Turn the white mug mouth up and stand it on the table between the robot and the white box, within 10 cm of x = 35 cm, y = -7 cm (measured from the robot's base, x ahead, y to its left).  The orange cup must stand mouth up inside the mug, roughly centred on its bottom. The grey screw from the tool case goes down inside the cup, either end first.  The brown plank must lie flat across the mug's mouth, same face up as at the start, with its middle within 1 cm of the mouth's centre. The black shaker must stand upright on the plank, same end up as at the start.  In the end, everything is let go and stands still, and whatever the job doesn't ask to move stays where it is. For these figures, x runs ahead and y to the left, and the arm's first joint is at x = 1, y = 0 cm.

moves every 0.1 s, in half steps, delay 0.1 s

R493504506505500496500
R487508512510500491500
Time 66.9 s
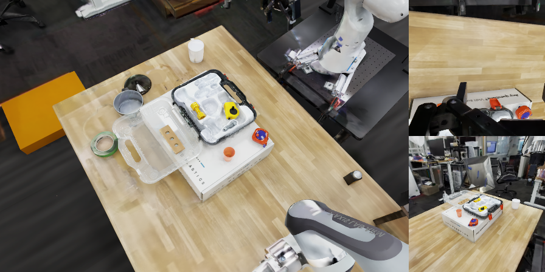C563 R566673444520596478560470426089e665578490

R473514523521498485500
R463518530527496479500
R448526541536494473500
R435532547543494468500
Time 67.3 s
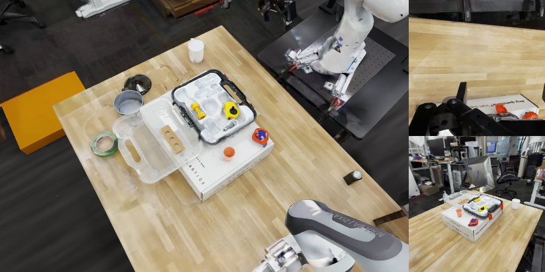C563 R563675447525596485559472424089e658575486

R421540551545492468500
R414544553545490468500
R428536545536492475500
R426536545532490476500
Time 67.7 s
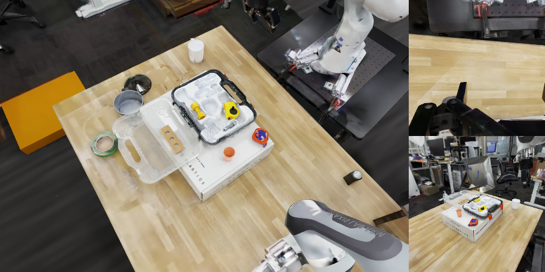C563 R554681453538593503558479421089e639572473

R426536547531488478500
R428532547528488481500
R425534548528486481500
R422538546526486482500
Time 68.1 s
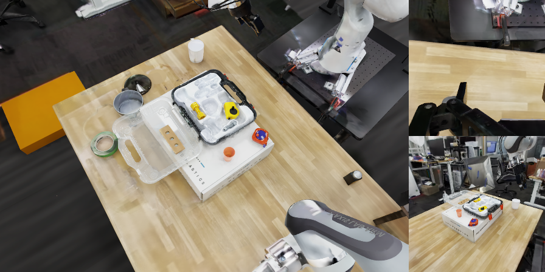C563 R544687458545588518560485421089e621575461

R420538547526486482500
R416542548525486484500
R414544549523486485500
R414544549523486485500
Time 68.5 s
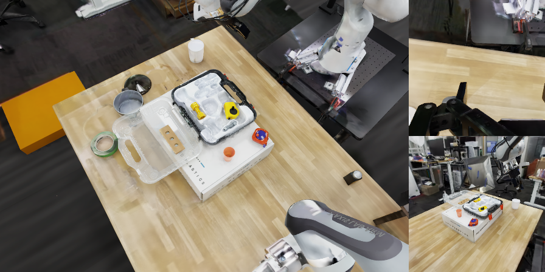C563 R534694463549582530564490424089e607583451

R414544549521484487500
R414544547519484488500
R415544542517484488500
R416544540516486491500
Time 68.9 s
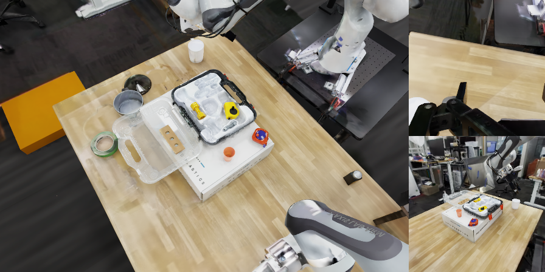C563 R522702469549577541569494428089e594593444

R416546540514486492500
R415548538512486492500
R415548538510486493500
R415550536510486493500
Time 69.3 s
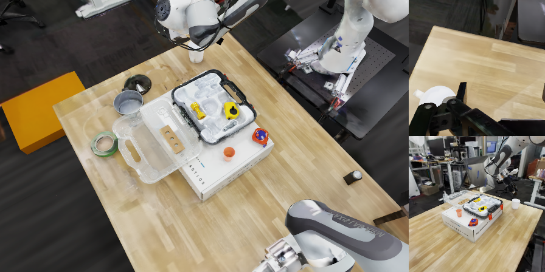C563 R511708474548573549573498432089e586603440

R418548533508486493500
R440534524507490494500
R448528520507492496500
R453522518505492496500
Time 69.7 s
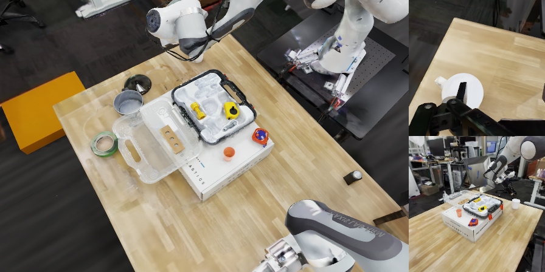C563 R500717479545570555578500437089e577616440

R457518515505492496500
R463518515503494495500
R469514514503494495500
R474512512501496496500
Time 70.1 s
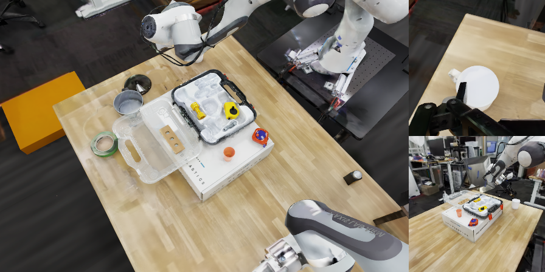C563 R494720481543569559580501440089e574623440

R478510511
R482508510501496496500
R482508510
R484508509
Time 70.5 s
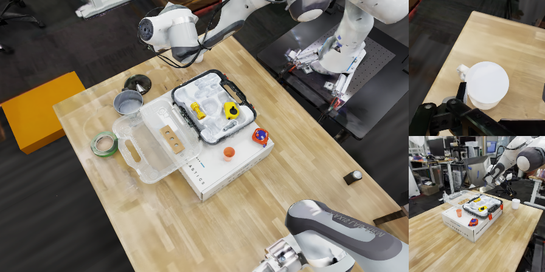C563 R490722482542568560581502442089e572627441

R486508508
R492504507
R495502504
hold
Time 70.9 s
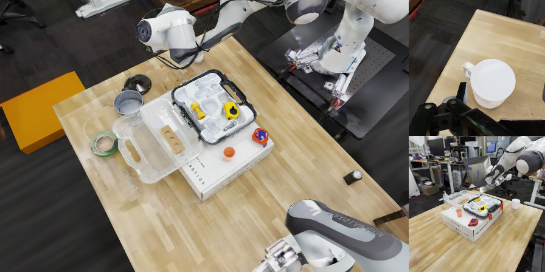C563 R488723483541568561582502442089e571630442

hold
hold
R503498503
R501498504
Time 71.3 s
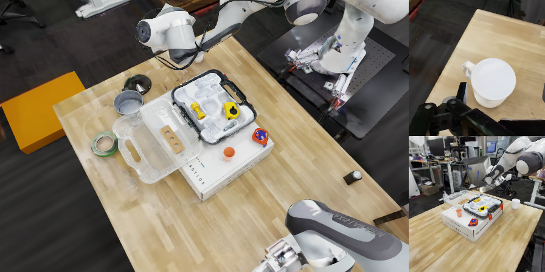C563 R488723483542568561582501442089e570631442

hold
hold
hold
hold
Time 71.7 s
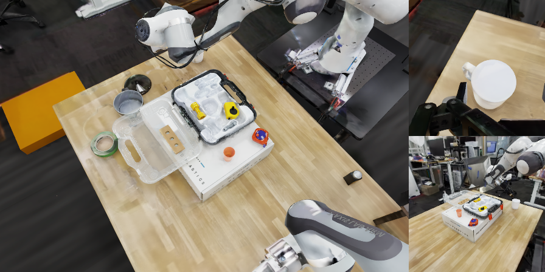C563 R488723483543568560582500442089e570631443

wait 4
R501510502502498501500
R501522504
R502540508
R501556510
R501568516
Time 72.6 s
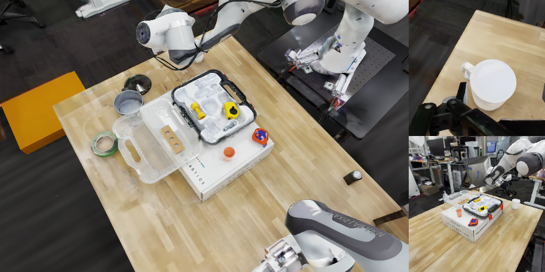C563 R489726484543567561582499443089e569633443

R502572520
R499554519500500506500
R504546520498502507500
R506540519498502507500
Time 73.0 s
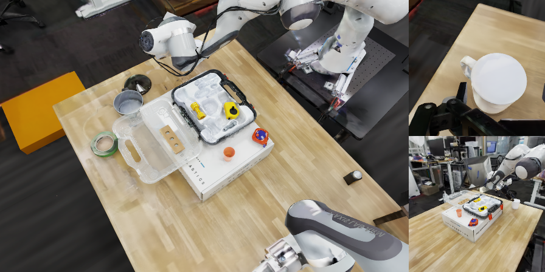C563 R490734486543566562583499444089e568637443

R508536519498502507500
R508528512498502507500
R508526512498502507500
R507524510498502507500
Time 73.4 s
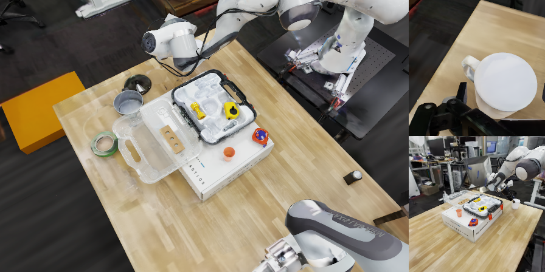C563 R491738489543566562583498444089e568638444

R508522512500502508500
R510522512500504508500
R507520510500504506500
R506518513500502506500
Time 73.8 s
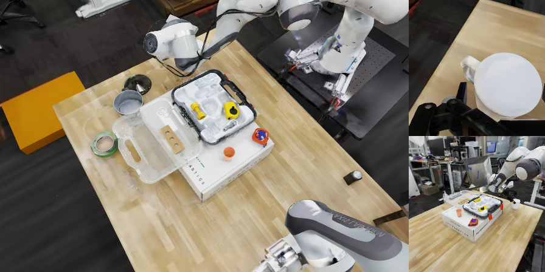C563 R492741490543566562583499444089e568638444

R504520513498502507500
R503516511498502507500
R504514507500502506500
R503510503500502506500
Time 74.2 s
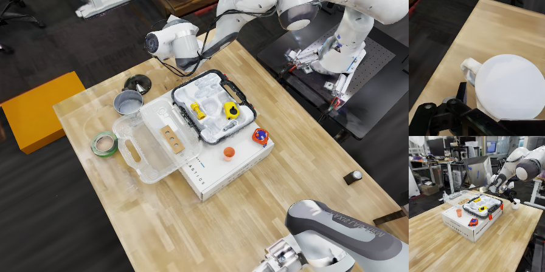C563 R492742492543566562583499444089e568639445

R501510502500502506500
R501508502500502506500
R501508502500502506500
R502506501500502506500
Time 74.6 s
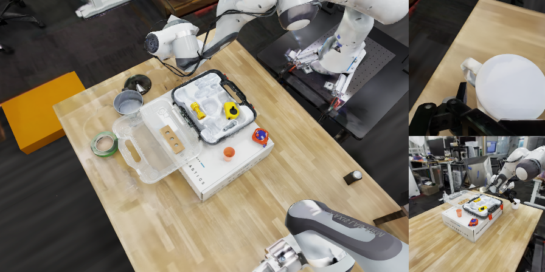C563 R492743492543566562582499443089e568639445

R502502501
R504498499
R504492499
R503490497
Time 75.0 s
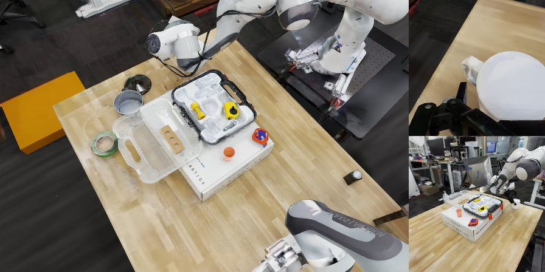C563 R492744493542567561582501443089e568639445

R503492497
R503494497
hold
hold
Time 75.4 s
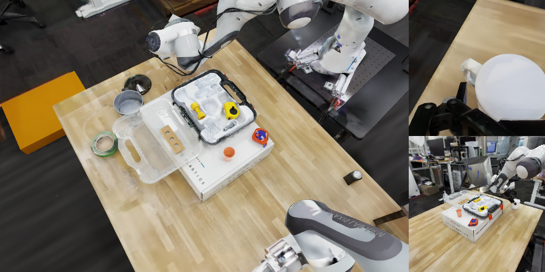C563 R492743492542567561582501443089e568637445

hold
hold
R498502501500498500466
R496502501500498500466
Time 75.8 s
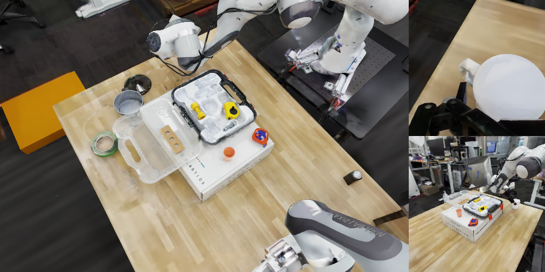C563 R493743492542567561582501443089e568637445

R500488500500500500470
R504476499500502500479
R516454489499508502483
R528434481497512505483
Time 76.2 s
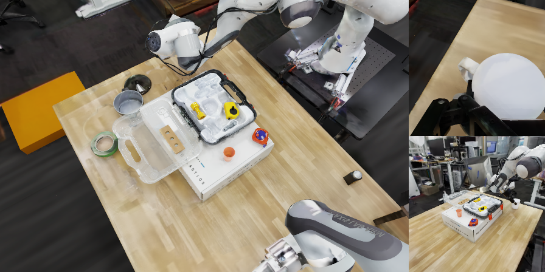C563 R493742492541568561582501443072e568635445

R548414465492522509483
R567400451489532512490
R587396434486542515490
R601398426484548517490
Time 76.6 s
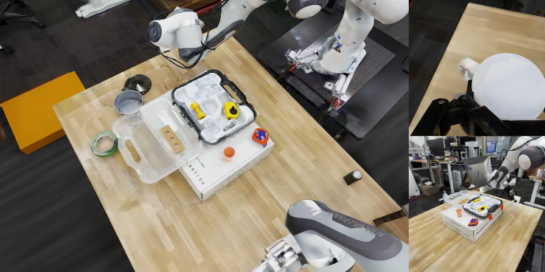C563 R496732487542571556576505436072e572624444

R608404422483550520490
R612410420484550522490
R605422427486548523490
R594436432487544525490
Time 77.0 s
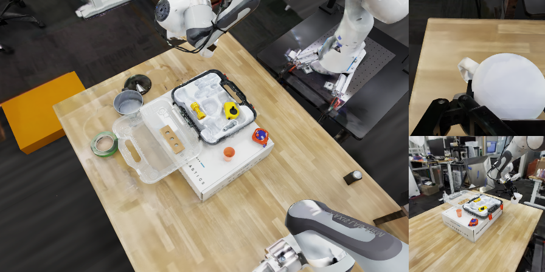C563 R509719476546579541559508420072e583606444

R578450445488538522490
R572458447490536524490
R569460446491538526490
R558464451492534523490
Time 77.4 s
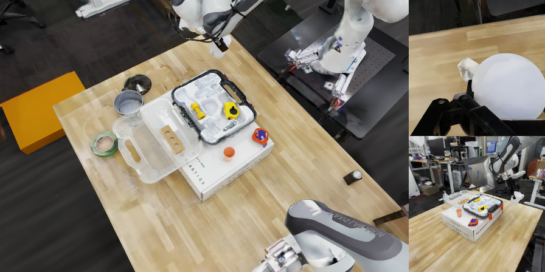C563 R520712468544584532545510411072e594593445

R560464449493534525490
R561464444492536528490
R553468453493534525490
R556468452494534527490
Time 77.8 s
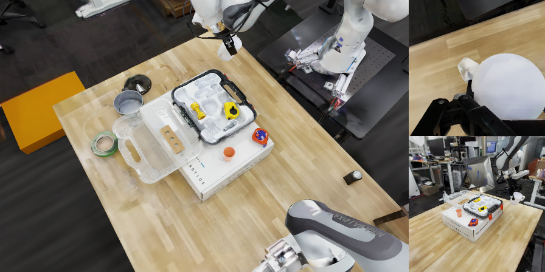C563 R529709460538589525529514405072e606584449

R556470452497536530490
R545472463499530525490
R551476460500532527490
R552478457501534531490
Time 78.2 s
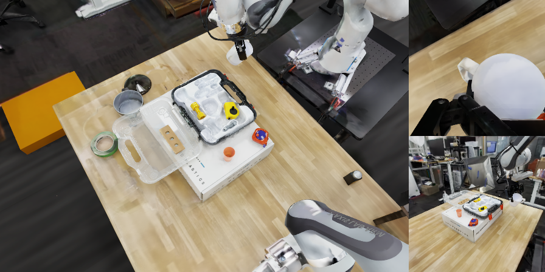C563 R540707450529594519511517402072e619577456

R538480468501528525490
R545484461502530527490
R546486457502532529490
R530488468503526524490
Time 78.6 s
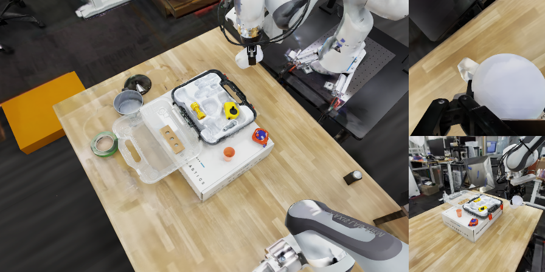C563 R549707443520596519495520402072e629573463

R535492462503528524490
R536496460506532527490
R523494472504526522490
R528500467506526521490
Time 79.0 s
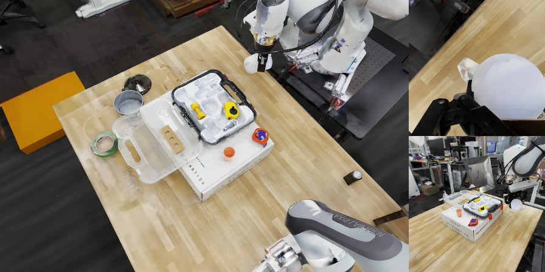C563 R557708436510597521481522404072e635572468

R531504464507528525490
R537514457511532528490
R544520451513534529490
R543526449515534529490
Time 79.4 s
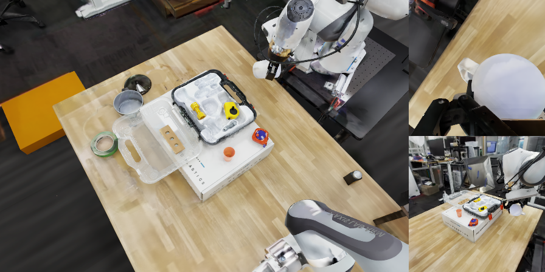C563 R566712430501597525467524409072e639572468

R539530449514534527490
R516520464510526520490
R512530463512526519490
R511536461516526518490
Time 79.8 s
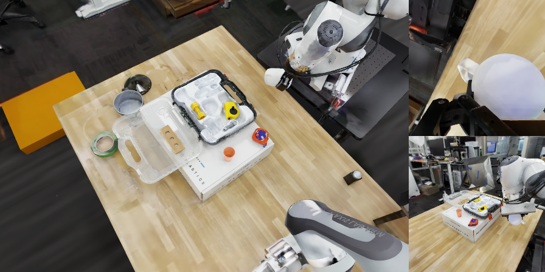C563 R576716423492594532452525416072e640572464

R506534465513524515490
R512542457517524516490
R512548450518526518490
R506544450520524517490
